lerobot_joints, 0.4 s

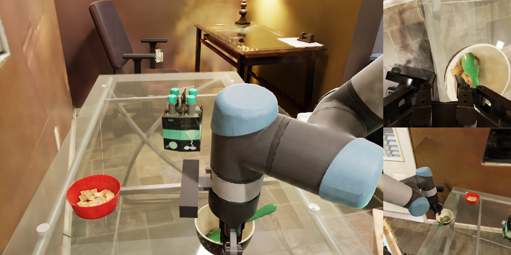R joints -189 -89 140 -147 -100 -29, 386 29 67, 7 -19 -98, 32 -92 20, 28. Camera 295 433 497, 33 -83 -45, -93 -37 0
{"j1.pos": -189.3, "j2.pos": -88.8, "j3.pos": 140.3, "j4.pos": -147.5, "j5.pos": -100.1, "j6.pos": -29.1, "grip.pos": 33}

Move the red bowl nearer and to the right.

{"j1.pos": -189.1, "j2.pos": -90.0, "j3.pos": 139.8, "j4.pos": -145.5, "j5.pos": -100.1, "j6.pos": -28.8, "grip.pos": 34}
